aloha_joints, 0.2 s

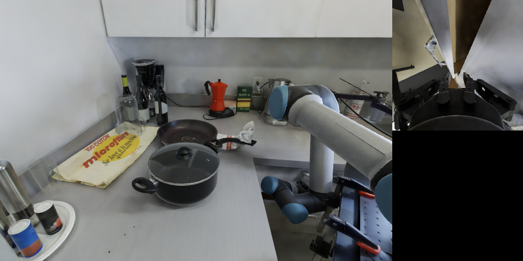R joints -222 -5 114 -200 -153 -60, 244 -331 236, -58 -68 -45, 48 -73 48, 35. Camera 276 529 921, 55 -70 -45, -79 -62 0
[-3.868, -0.091, 1.983, -3.498, -2.672, -1.041, 0.41]

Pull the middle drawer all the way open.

[-3.842, -0.171, 2.028, -3.406, -2.573, -0.990, 0.48]
